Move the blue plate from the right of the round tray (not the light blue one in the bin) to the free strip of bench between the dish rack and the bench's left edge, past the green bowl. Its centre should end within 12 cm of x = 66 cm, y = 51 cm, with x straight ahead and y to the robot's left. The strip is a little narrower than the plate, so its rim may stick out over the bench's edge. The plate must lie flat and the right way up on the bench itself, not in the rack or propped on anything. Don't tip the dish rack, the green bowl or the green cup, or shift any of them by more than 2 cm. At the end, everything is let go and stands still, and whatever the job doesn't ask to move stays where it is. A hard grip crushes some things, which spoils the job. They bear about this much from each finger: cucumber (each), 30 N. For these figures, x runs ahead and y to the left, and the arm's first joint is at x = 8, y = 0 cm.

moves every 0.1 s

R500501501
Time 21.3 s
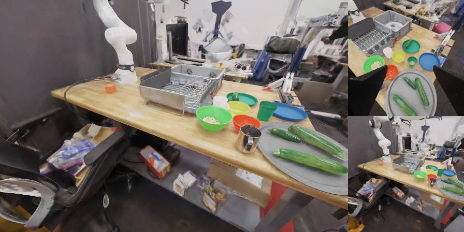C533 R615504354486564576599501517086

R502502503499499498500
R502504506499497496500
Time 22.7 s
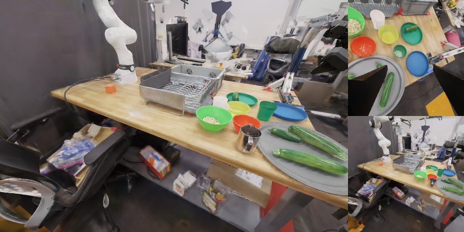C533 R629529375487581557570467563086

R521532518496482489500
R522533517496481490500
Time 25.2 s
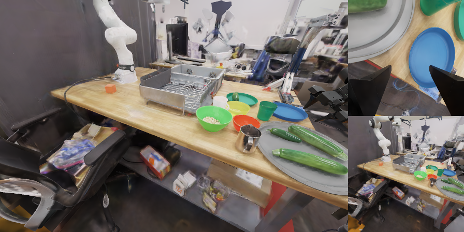C533 R660584384471591531484464592060

R498514505500500501460
R499514505500500500470
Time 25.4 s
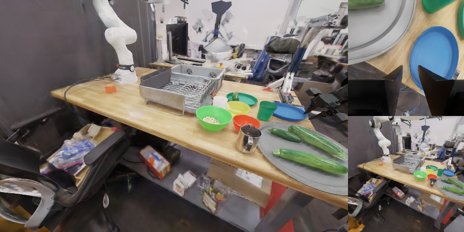C533 R660587385471591531484464592025

R499509504500500500491
R498509504
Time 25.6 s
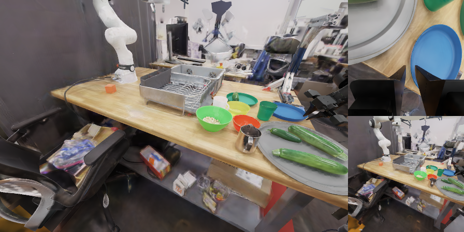C533 R660589386471591531484464592017

R496511505
R495514506
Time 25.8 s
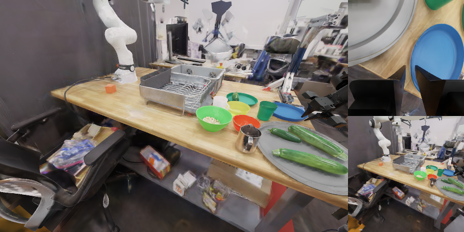C533 R659592387471591531484464592017

R497510504
R499506503
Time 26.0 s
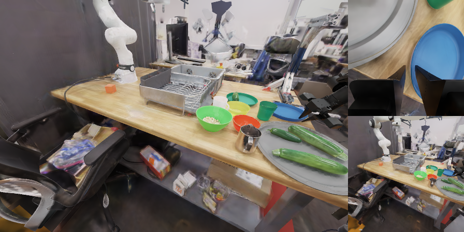C533 R658593387471591531484464592017

R499505502
R499504502
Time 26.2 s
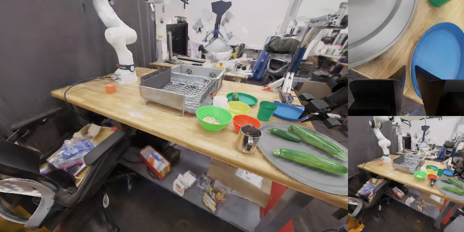C533 R658594388471591531484464592017

R499502501
R500500501500500500483
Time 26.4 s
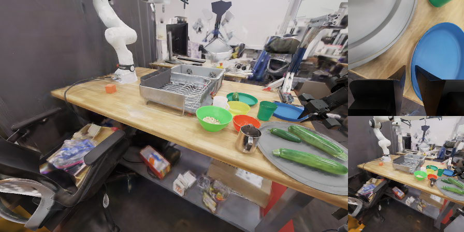C533 R657595388471591531484464592011

R500501500500500500483
R500500500500500500495
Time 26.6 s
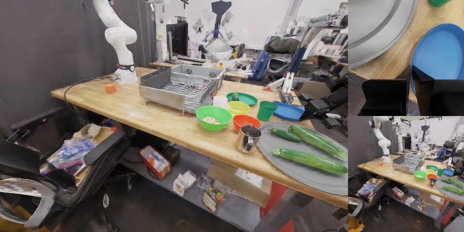C533 R657595388471591531484464592001

hold
hold
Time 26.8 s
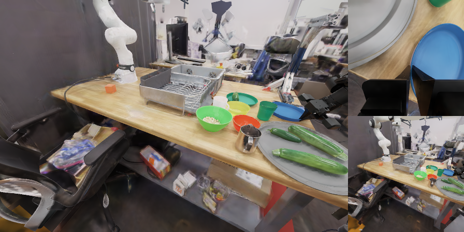C533 R657595388471591531484464592001

hold
R501492500
R500485499
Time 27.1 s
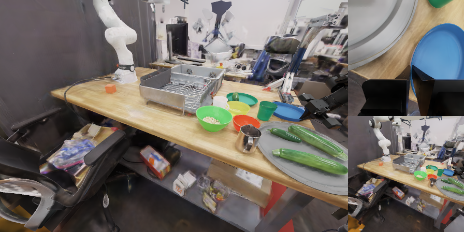C533 R657593387471591530484464592001

R499465498
R499448496
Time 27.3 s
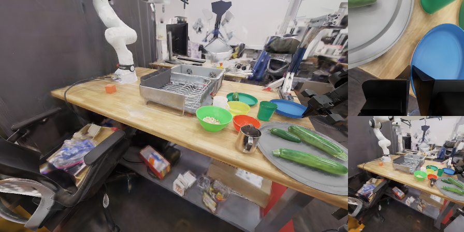C533 R657586387471591530485464592001

R498440492
R498441490
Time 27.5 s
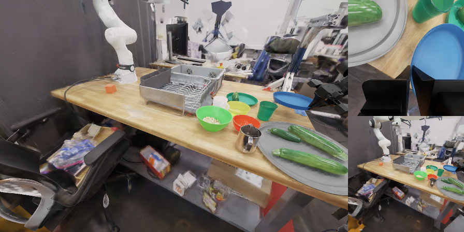C533 R657574385471591530485464592001

R497442485
R496442482
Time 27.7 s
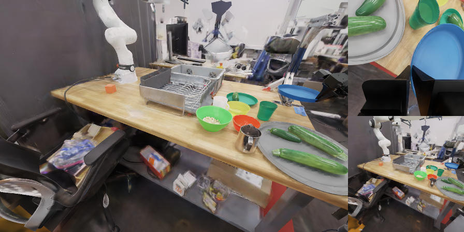C533 R656562382471591530485464592001

R498465489
R499488497
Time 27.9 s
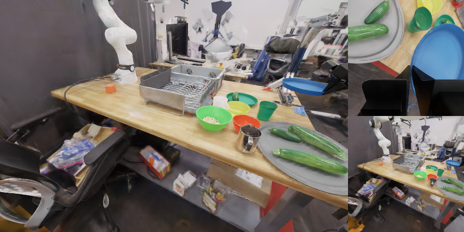C533 R656556380471591531485464592001

hold
hold
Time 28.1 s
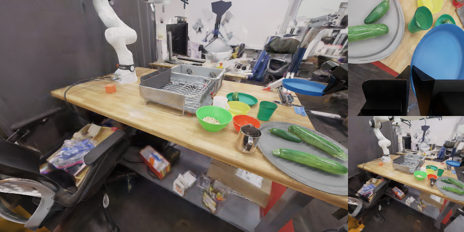C533 R656556380471591531485464592001

hold
hold
R496499502
